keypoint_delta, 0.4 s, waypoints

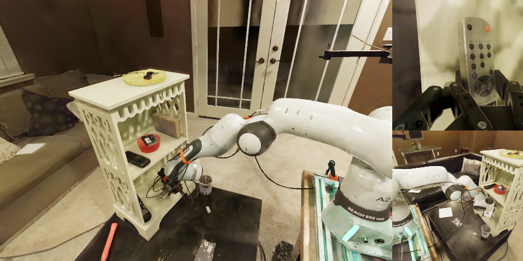R -194 849 764, -45 89 0, -74 -37 56, 45. Camera 963, -2 51 86, 100 3 0

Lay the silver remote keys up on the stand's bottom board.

R492505499519510488479488517
